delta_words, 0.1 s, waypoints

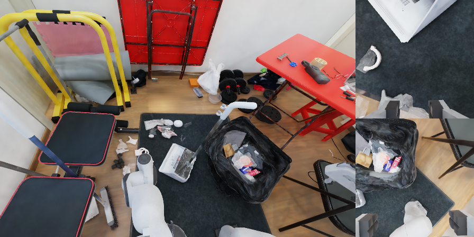R 702 509 96, 0 100 0, 77 0 -64, 78. L -74 1040 269, 2 100 -1, 45 -2 -89, 30. Camera 1203, 11 80 59, 99 -13 0

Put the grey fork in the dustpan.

R right 0 tipaway 0 L left 70 down 50 away 50 tipaway 1 cw 3 tipleft 1 open 1
